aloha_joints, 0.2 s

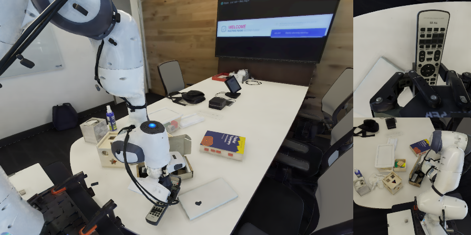R joints -25 42 9 -141 41 188 -75, 390 -159 57, 6 0 -100, -23 97 -2, 49. Camera 81 -495 648, 68 57 -45, 63 -78 -3
[-0.438, 0.729, 0.161, -2.458, 0.723, 3.277, -1.303, 0.56]

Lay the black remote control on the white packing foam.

[-0.295, 0.720, 0.020, -2.355, 0.784, 3.143, -1.155, 0.10]
